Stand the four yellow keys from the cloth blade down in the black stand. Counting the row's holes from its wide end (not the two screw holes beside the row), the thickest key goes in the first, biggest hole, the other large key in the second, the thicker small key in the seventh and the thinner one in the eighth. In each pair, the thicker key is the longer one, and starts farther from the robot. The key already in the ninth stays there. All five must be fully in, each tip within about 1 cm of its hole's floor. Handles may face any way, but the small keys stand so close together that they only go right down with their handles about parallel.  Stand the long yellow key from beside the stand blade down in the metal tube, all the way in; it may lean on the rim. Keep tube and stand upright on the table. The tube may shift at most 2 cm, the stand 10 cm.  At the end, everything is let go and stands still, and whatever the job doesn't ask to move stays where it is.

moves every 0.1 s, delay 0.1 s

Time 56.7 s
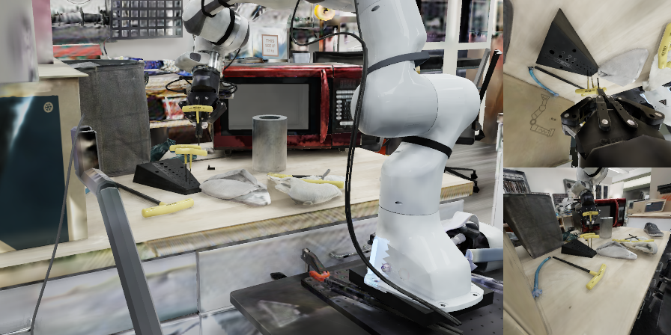C515 R467572600490583446598500482003e547481550

hold
R494508500499501500497
R489515498498502500497
R482524497498503501497
R477529497497503502497
R475529497497503502497
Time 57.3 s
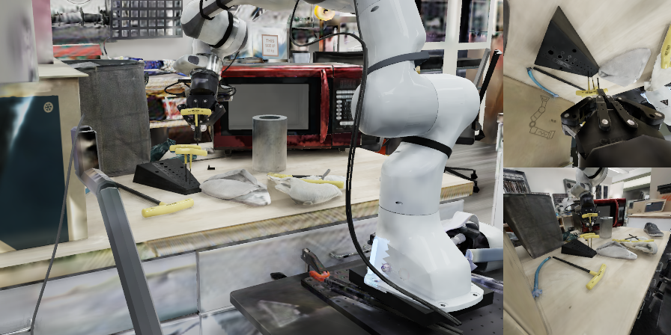C515 R466574599491583445598499482003e546482550

R476526498496504502497
R478521499496504502497
R480516501497504503497
R482513502497503503497
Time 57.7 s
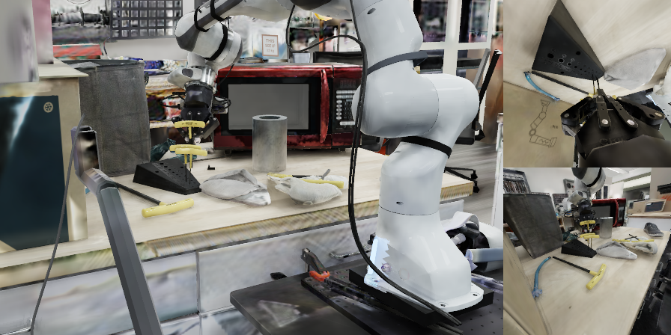C515 R462582597490582444598498480003e544484552

R482510503497503503497
R484508503498503503497
R484508503498503503497
R484509503498503503497
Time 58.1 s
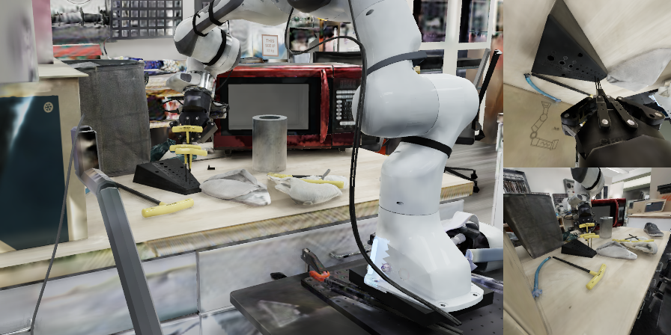C515 R460584597489582443598499479003e543486553

R484510502497502503497
R486509502497502502497
R486507502498502502497
R486504503498502503497
